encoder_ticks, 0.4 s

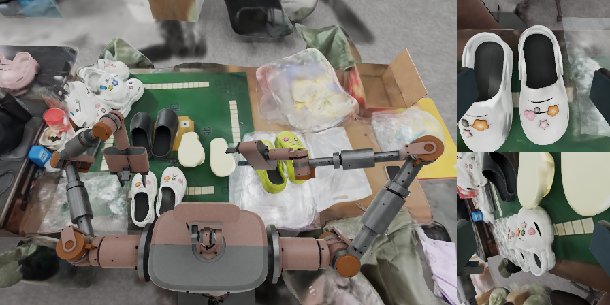R joints 37 60 -29 -126 -105 -19 -45, 381 -77 945, 28 72 -63, -23 -59 -77, 77. L joints 0 63 -39 -107 -131 126 79, 266 312 933, -38 0 -93, -1 100 0, 77. Camera -141 -40 1900, 49 -1 -87, 1 -100 2
2466,2734,1713,614,857,1829,1533,77,2051,2767,1600,834,563,3484,2944,77

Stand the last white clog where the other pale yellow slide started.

done
